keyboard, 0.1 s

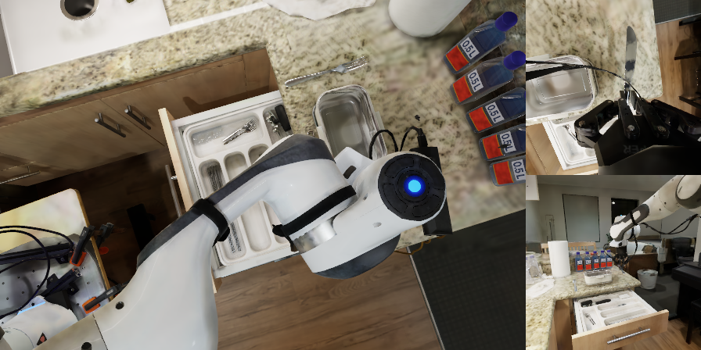R 202 670 25, 15 99 -2, 7 -3 -100, 13. Camera 772, 1 99 13, 100 -1 0

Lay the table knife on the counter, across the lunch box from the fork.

> d9 f15 s1 q1 x13
